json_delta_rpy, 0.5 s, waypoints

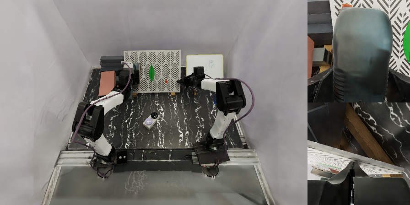R 479 -206 84, 70 31 -64, -61 -19 -77, 0. L 483 140 181, 96 -12 -27, -13 -99 -2, 69. Camera -150 46 852, 52 -4 -86, -11 -99 -2

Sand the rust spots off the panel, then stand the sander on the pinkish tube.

{"right": {"position": {"x": 12.5, "y": -2.4, "z": -2.4}, "rotation": {"roll": -1.1, "pitch": -1.4, "yaw": -1.5}}, "left": {"position": {"x": 19.4, "y": -5.4, "z": 27.2}, "rotation": {"roll": -5.5, "pitch": -11.1, "yaw": 0.7}, "grip": 0.31}}
